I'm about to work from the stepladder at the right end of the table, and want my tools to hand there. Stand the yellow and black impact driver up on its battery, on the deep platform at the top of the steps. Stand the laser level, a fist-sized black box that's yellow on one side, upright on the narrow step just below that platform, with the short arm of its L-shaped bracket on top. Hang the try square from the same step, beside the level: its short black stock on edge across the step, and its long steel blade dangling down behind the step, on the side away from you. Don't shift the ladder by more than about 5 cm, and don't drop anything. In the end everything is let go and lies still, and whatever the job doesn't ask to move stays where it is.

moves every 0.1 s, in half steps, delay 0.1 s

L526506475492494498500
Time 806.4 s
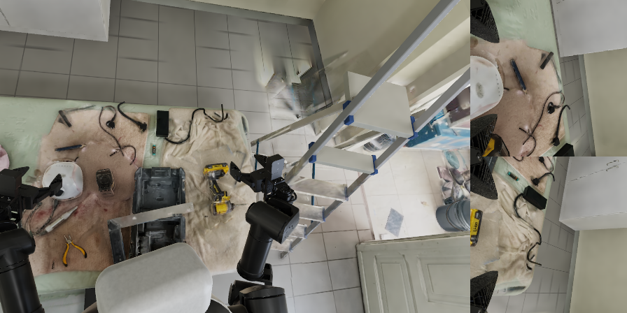C564 R571737345468558575593502538092e571730229 L406771330513559580599502483093e435731201

L552512449484488499500
L591516425478486496500e538498452
L611520407472482495500e542496452
L620518400469482494500
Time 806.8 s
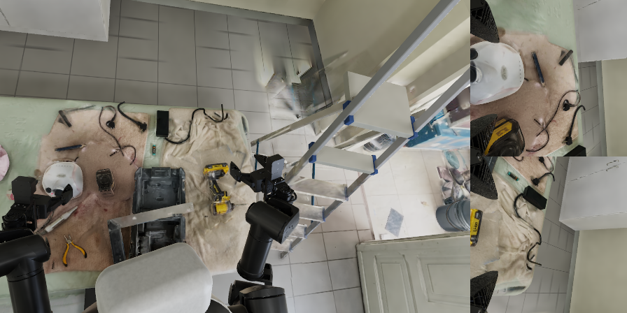C564 R571737345468558575593502538092e571730229 L419776315503571570600499496093e441731196

L623518403471482493500
L622516406471482493500
L616518401469482494500
L611520390466478497500
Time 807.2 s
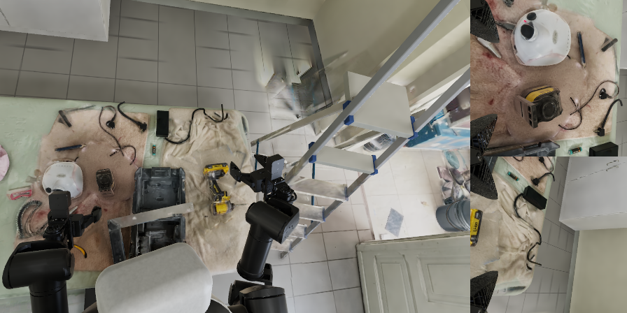C564 R571737345468558575593502538092e571730229 L439779300500582557600495508093e447730190

L624524366459472497500e503488459
L625524360458472495500e498486455
L623522354456472496500e503486454
L593520375461480496500e505488465
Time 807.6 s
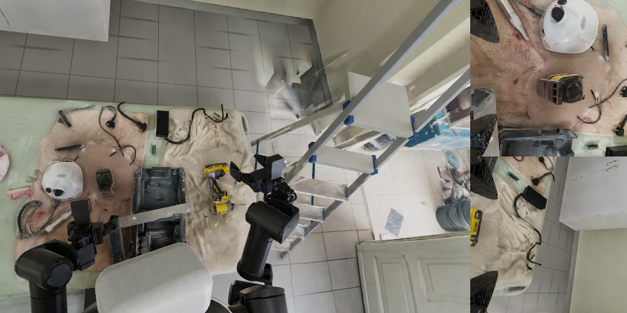C564 R571737345468558575593502538092e571730229 L455782288494588547598496521093e447729186

L563516405469488494500e506492477
L529512451484496499500
L505506487
L501502497
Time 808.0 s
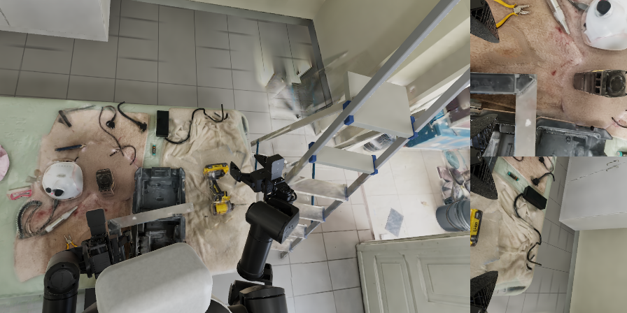C564 R571737345468558575593502538092e571730229 L462784276493594534597498526093e448728183

hold
hold
L509534496500500500477
L520566494500500500477
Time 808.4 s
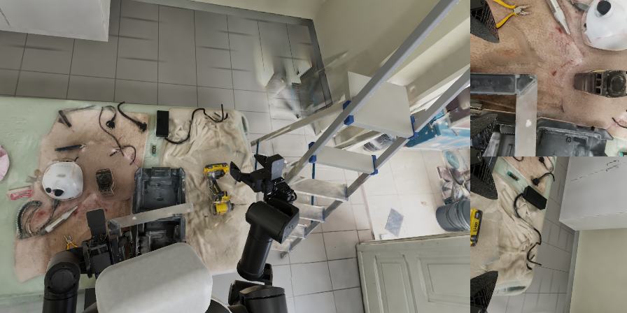C564 R571737345468558575593502538092e571730229 L463786277493593535596497527090e446728183

L519580492500502500469
L514578500500502500479e442500508
L505564504498502501487e444504521
L502550511498502501494
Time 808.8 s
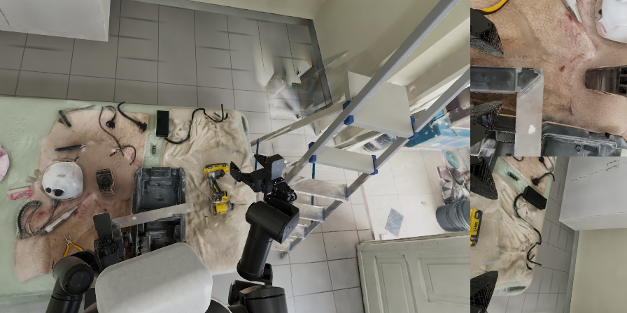C564 R571737345468558575593502538092e571730229 L465801277493593535596498527059e439727182

L501524512
L499508503e487502509
Le488500504
hold
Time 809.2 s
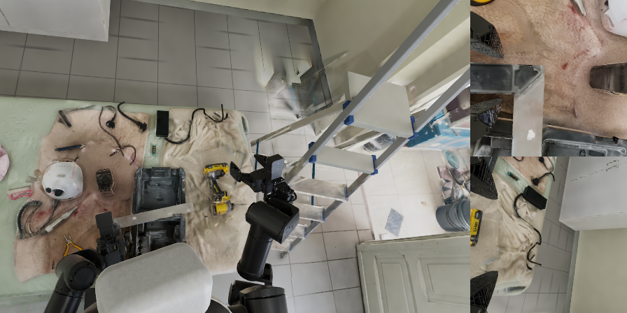C564 R571737345468558575593502538092e571730229 L465804278493593535596497527057e436728184

hold
hold
L501500502500502500460
L500500500500502500460
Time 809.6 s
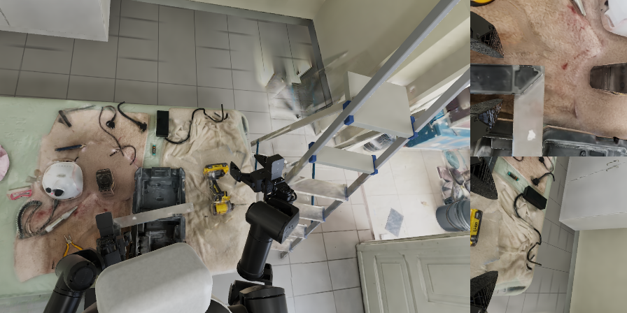C564 R571737345468558575593502538092e571730229 L465804278493593535596498526049e435728185

L500500500500500500460
L500500500500500500460
L500500500500500500460
L500500500500500500460
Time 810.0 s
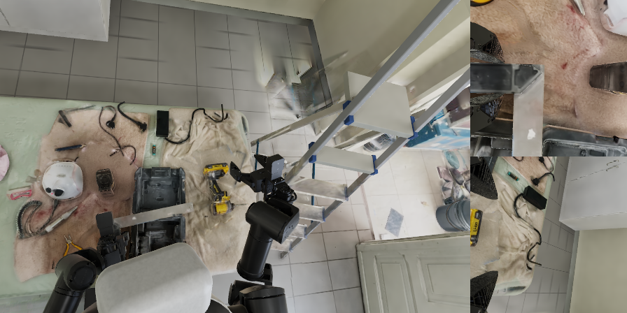C564 R571737345468558575593502538092e571731227 L465804278493593535596498526040e435728185

R501492484508494490500 L501470504
R503484469514486478500 L500442507
R504482446519482468500e541494404 L504406527504498495490
R507478437522478461500e554482380 L504386534504498492490e496510532
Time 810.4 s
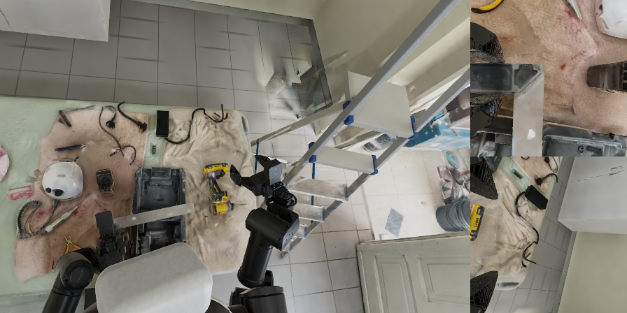C564 R570733340470555578588485545092e573730218 L466795278493594533597498526040e435728187

R506480428522474458500 L523404562511496473490e475510544
R507480429525476459500 L540434582514496457490
R508482431523476460500e547444371 L543456584512494448490
R508484431522476458500e559428377 L546468585511494446490e462500541
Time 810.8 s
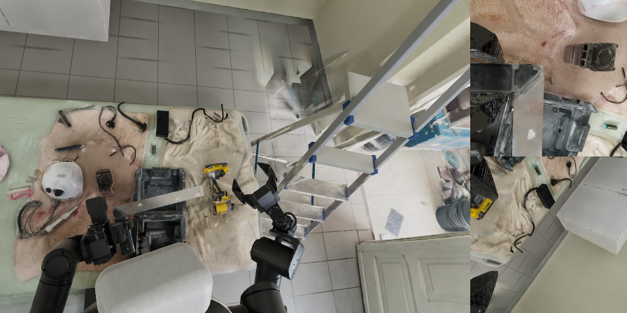C564 R571727327470547583569451553092e581723194 L475779291520590540591468526040e433730194

R506488438523476455500 L547472582510494447490e455498541
R503494444522476458500 L546474580510496447490
R500496454522476458495e543424432 L557470582509492445490
R500502461522478458495e549424444 L557466587504488446490
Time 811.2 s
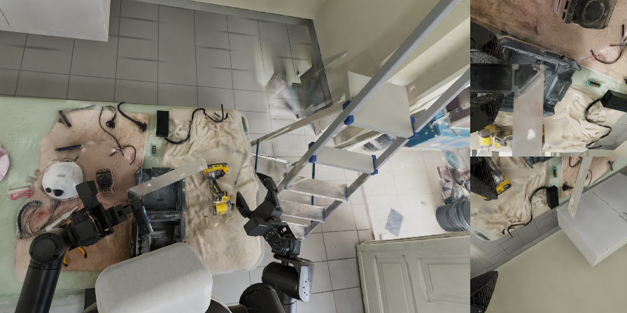C564 R570722317469540586539423550092e589710176 L486774307551573547570434527040e429730203

R491508470522476458491 L577454588494484446490e514506563
R490512475522476458493 L584450593486480451490e524504571
R487512485522476458489 L597444581475478464490
R483514493522476458492 L605438571463476472490
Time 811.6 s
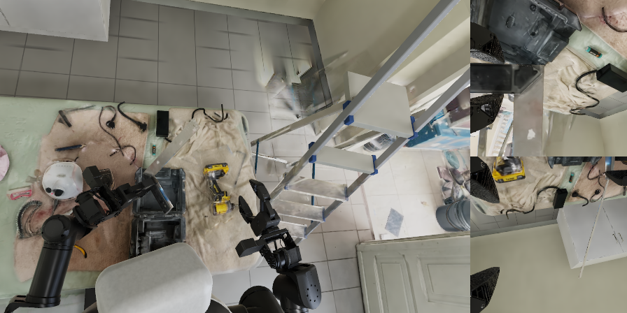C564 R567722312464534587504408538082e596700171 L501767325564559549540420544040e436731215

R478516500525476459488 L605428557458478481490e577494576
R476520507525476459491 L595432546453478491490e534482591
R469522512523474460486e531500527 L587436535454482500490
R466518514526474460490e530504533 L590434528455486505490
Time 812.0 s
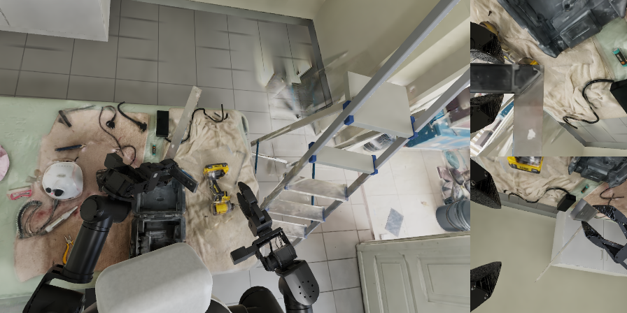C564 R562726314459530586469407518068e601699174 L518756334561570537523440576040e447727234

R466520514526474460486 L585438529453484506490e504426653
R464520515524474461490 L582438531453484506490
R471514515521480466489 L560452527464490508490
R478512510516484474493 L543462527474492508490
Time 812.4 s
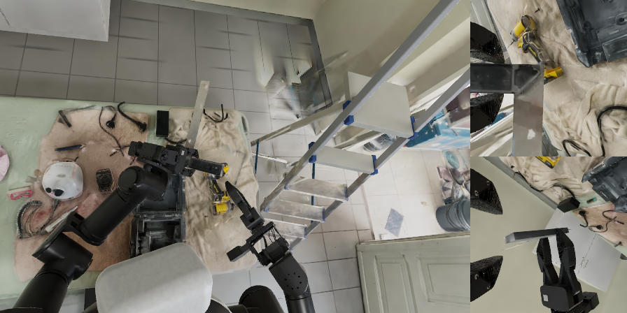C564 R555729316452527583443418494054e605700179 L534746338556581516514472595040e449713258

R486506505509490489500 L521478520489494505490e497428563
R496504501 L502488513
L498498504
L501496502
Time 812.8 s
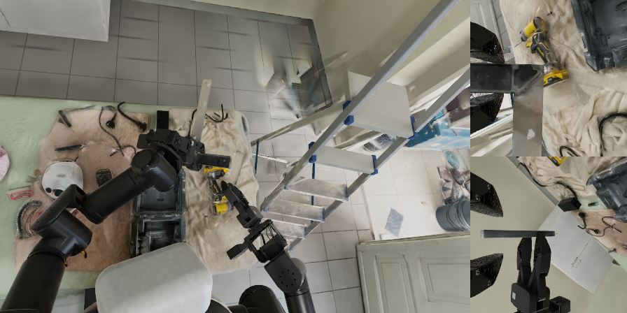C564 R554730317450526582439422488050e607701181 L536744340554583513512477597040e449703269

L504494502
L504494502
L502494503
L503496501
L503496501
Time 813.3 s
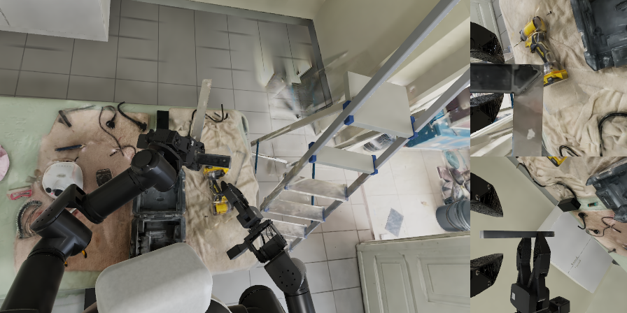C564 R554730317450526582439422488050e607701182 L537744340554583513512477597040e449703269

hold
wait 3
R482508530
R466518560
R448522590500500500492
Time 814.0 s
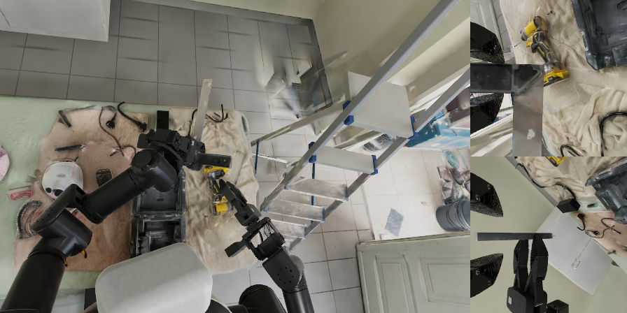C564 R551733322450527582439422489050e606705188 L537743340554583513512477596040e449703269

R439526605500500500492
R447516585503498501488
R462508558503500501491
R482504527501500502460
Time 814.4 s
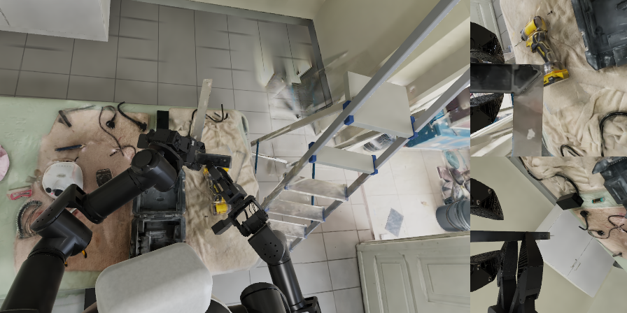C564 R541738339450528582438422489038e605715204 L537743340554583513512477596040e449703269

R494498509501500502462e502500511
R501500502500500500473
R502502499497500499491
R502502499498502501491
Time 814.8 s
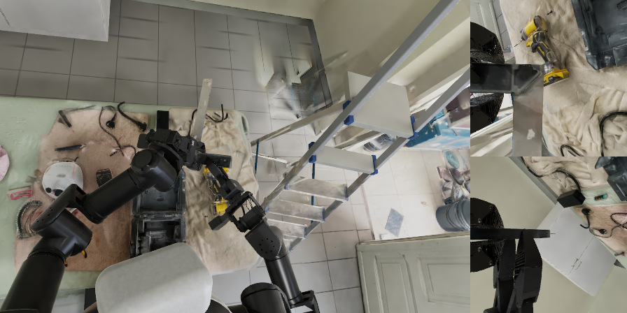C564 R540737340450527582439422488010e604716207 L537743340554583513512477596040e449703269

R502502499500502500491
hold
hold
hold
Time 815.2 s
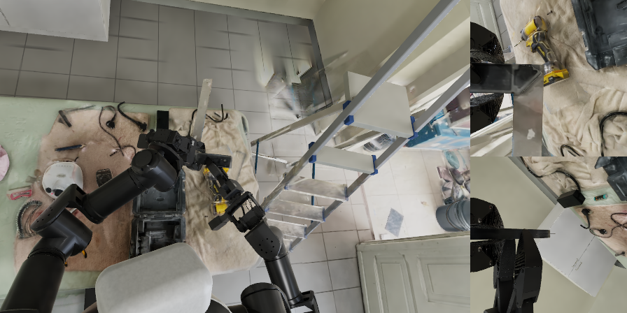C564 R540737340450527582439422488010e604716206 L537743340554583513512477596040e449703269

hold
L498500501498500501516
L498500501500500500516
L498500501500500500514
R497494502 L499504498498500501507
R497492502 L499506498
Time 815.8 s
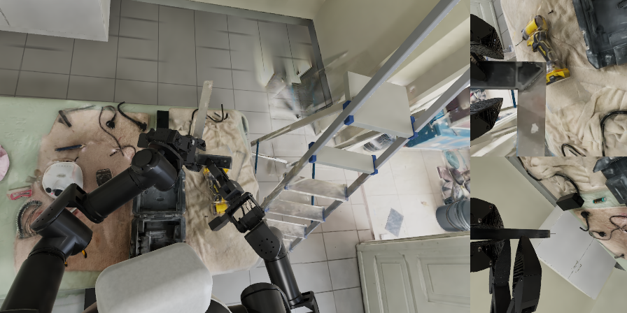C564 R541739339451528582438422490010e604716206 L537743341554583513512477596054e449703269

R498494504 L499504498
R499494503
hold
R523518501497500502491 L488482496
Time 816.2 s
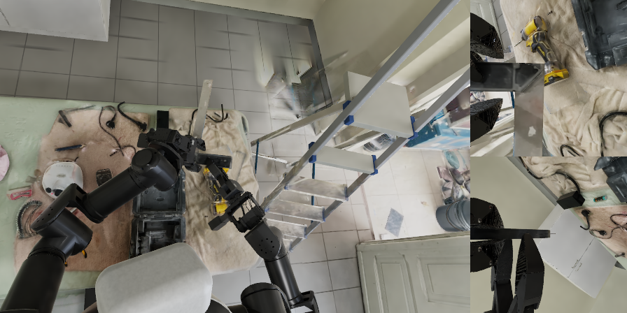C564 R540738340451527583438422489010e604715206 L537743341554583513512477597055e448702269

R548538503496502505491 L475464493
R569488487484514519491 L459440494503502501507
R568424465471522535491 L449428494506502501507e438470519
R562378460473522538491 L434446492513508505508e416470512
